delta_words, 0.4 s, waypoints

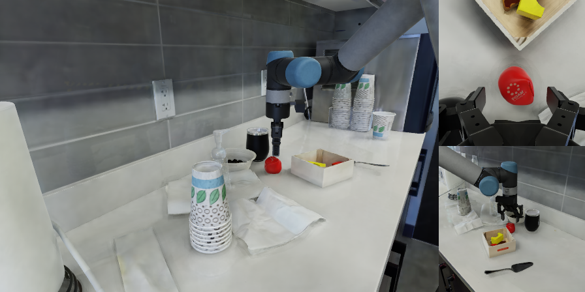R 176 285 817, -1 100 0, -22 0 -98, 72. Camera 368, -1 31 95, 100 4 0

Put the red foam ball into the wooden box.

R left 7 down 48 ccw 1 tipright 1 open 1
